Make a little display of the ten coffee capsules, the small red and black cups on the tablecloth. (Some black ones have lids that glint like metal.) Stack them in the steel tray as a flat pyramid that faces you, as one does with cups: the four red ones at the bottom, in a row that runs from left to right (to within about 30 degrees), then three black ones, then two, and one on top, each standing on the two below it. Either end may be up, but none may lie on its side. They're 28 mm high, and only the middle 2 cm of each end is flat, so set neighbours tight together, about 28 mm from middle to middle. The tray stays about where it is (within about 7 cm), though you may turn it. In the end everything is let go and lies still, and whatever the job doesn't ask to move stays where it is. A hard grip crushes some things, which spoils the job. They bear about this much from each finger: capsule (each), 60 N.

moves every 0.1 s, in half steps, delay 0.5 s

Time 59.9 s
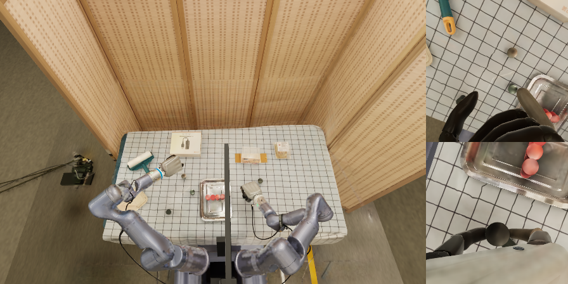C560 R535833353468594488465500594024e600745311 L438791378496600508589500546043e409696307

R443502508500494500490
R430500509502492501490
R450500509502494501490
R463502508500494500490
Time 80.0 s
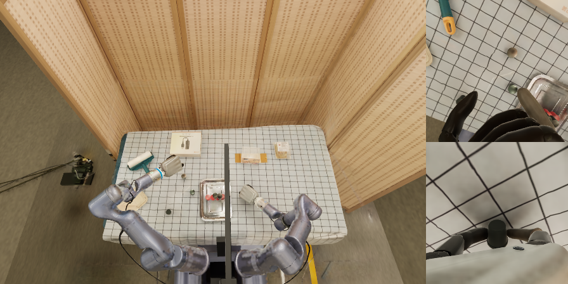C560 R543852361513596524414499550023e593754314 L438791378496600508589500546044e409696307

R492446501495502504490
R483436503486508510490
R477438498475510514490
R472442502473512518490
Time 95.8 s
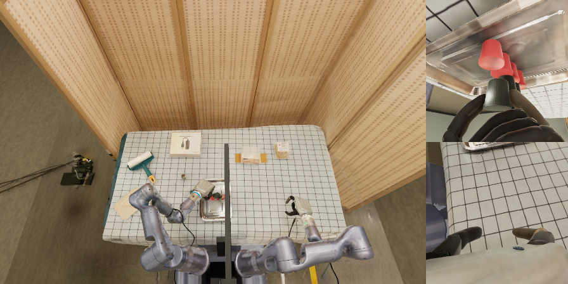C560 R590825335437576515523500597042e620727275 L487839355559576472544500590023e423743327

L498510499499500502514
L498506499
L498504499500500500496
L500504497500500500495
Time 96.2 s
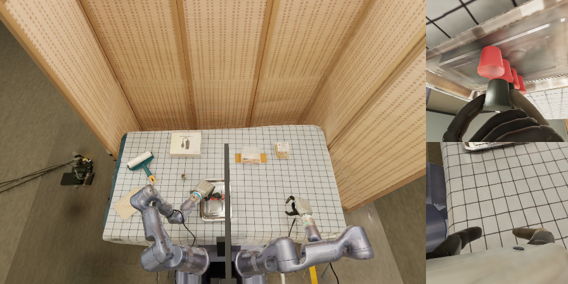C560 R590825335437576515523500597042e620727275 L487841355559576472543500590023e423746326

L500502497500500500504
L498500499500500500505
L498502499500500500521
L498502499500500500521
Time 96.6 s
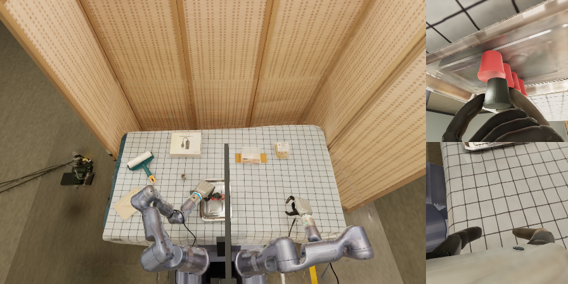C560 R590825335437576515523500597042e620727275 L487843355559576472543500590025e424747326

L498500499500500500513
L500500500500500500505
hold
hold
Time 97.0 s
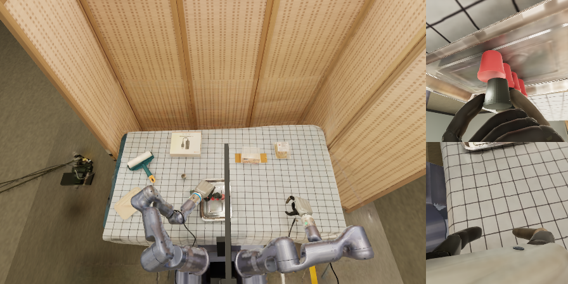C560 R590825335437576515523500597042e620727275 L488843355559576472543500590028e424747326

hold
L500488500
L500478500
L484474508500502503500
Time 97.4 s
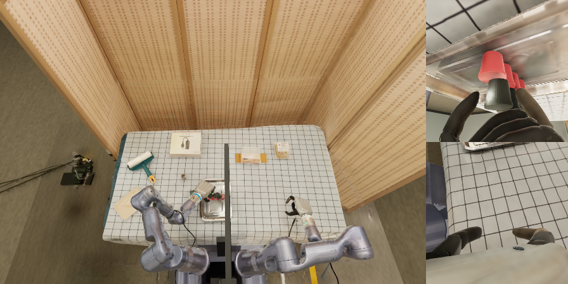C560 R590825335437576515523500597042e620727275 L487843355559576472543500590041e424747326

L468478514504502505500
L447486519504502508500
L436492518504502508500
L455496512503502507500
L457502512503502507500
L455504512503502507500
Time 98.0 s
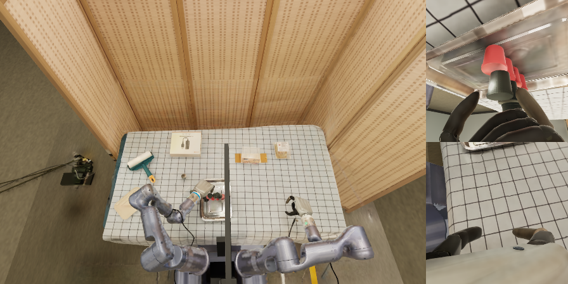C560 R590825335437576515523500597042e620727275 L485839356558576472544500590041e422743326

L447506516504500508500
L466504510
L474506506502502504500
L477508505
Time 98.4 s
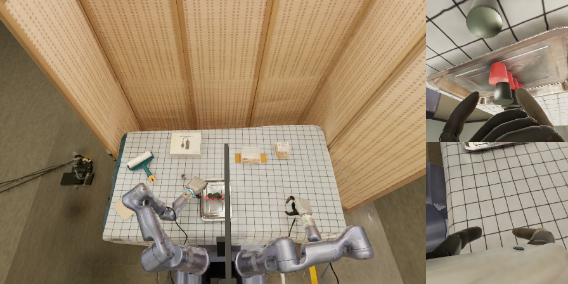C560 R590825335437576515523500597042e620727275 L475838359554580473545500589041e417738325

L478510504
L481508506500502503500
L485508504
L488506504
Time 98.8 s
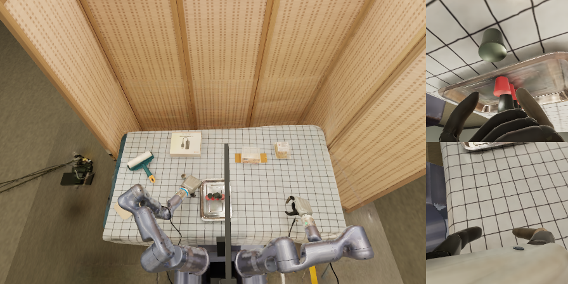C560 R590825335437576515523500597042e620727275 L467839361551582474545500589041e414737323

L486506502502500501500
L486506502
L490506503
L497504500
